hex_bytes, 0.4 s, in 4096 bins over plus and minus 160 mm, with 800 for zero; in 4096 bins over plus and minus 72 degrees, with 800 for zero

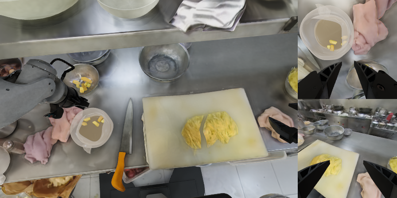R 420 546 199, -40 58 71, 87 -1 50, 89. L -272 665 290, 8 98 19, -94 0 35, 44. Camera 773, 0 91 42, 100 0 0

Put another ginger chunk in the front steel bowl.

80080080080080080001BA06572856866867A94832
